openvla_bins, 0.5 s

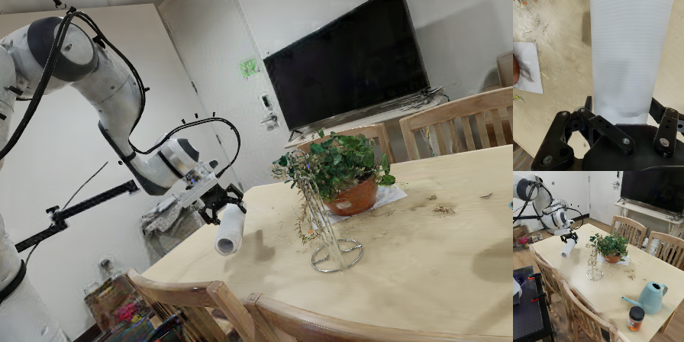R -69 162 1003, 64 75 17, -77 61 17, 82. Camera 422, -40 -89 -22

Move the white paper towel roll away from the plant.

128 151 140 127 124 126 126
